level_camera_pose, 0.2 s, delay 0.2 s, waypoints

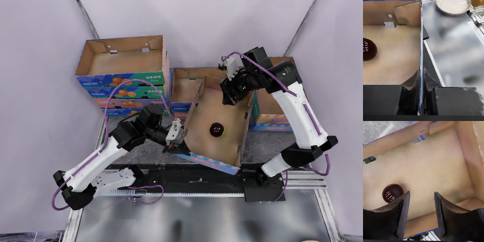R 159 599 441, -51 77 39, 65 6 75, 46. L -5 645 231, 89 32 -33, -34 -2 -94, 3. Camera 955, -4 87 49, 100 5 0
R540650360449577539565506575046 L499661308589532467466498406003

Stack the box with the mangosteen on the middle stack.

R542647373437570535552504585046 L499661308589533468466498406000
